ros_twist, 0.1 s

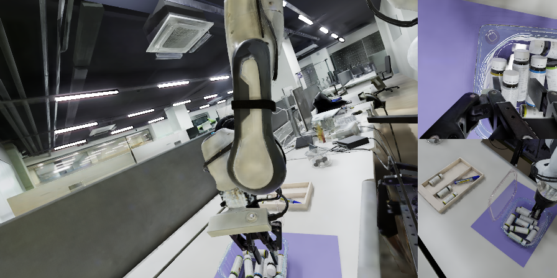R 419 158 69, -2 -1 -100, 95 31 -3, 36. Camera 138 466 434, 71 -70 -6, -67 -64 -38

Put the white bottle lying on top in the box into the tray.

twist: {linear: {x: -0.017, y: -0.007, z: -0.032}, angular: {x: 0.00, y: 0.00, z: 0.00}}
gripper: {position: 0.036}
